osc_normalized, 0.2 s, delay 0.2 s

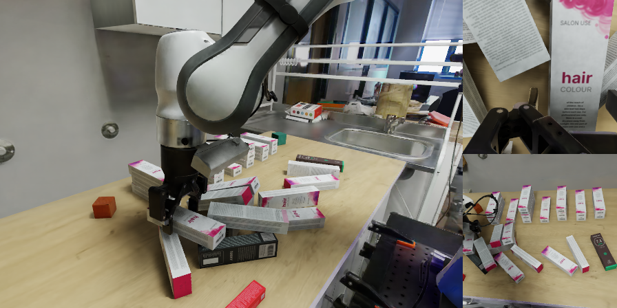R 485 319 59, 2 6 -100, -21 98 5, 75. Camera 135 569 365, 62 -70 -35, -75 -66 2

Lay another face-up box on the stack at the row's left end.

[0.003, -0.002, 0.002, 0.000, 0.000, 0.000, 0.52]
